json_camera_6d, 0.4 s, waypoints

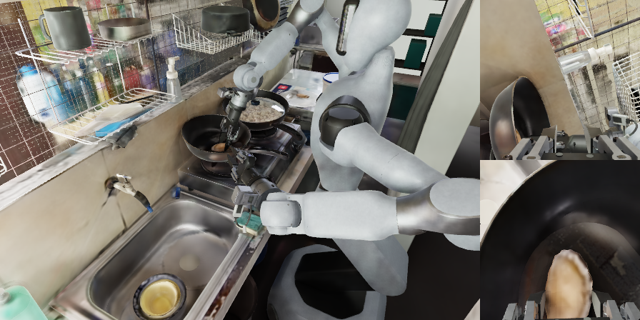R -70 -57 1242, -33 84 42, -45 -54 72, 49. L -28 -25 933, -42 -52 74, 32 -85 -42, 30. Camera 998, 0 -82 -57
{"right": {"position": [-0.070, -0.057, 1.242], "rotation": [-0.831, -0.049, -0.554, -0.446, -0.537, 0.716], "gripper": 0.049}, "left": {"position": [-0.028, -0.025, 0.933], "rotation": [-0.849, -0.061, -0.525, 0.320, -0.851, -0.417], "gripper": 0.030}}

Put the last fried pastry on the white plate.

{"right": {"position": [-0.042, -0.111, 1.227], "rotation": [-0.817, -0.061, -0.573, -0.444, -0.568, 0.693], "gripper": 0.047}, "left": {"position": [-0.029, -0.025, 0.933], "rotation": [-0.849, -0.061, -0.525, 0.320, -0.850, -0.418], "gripper": 0.031}}
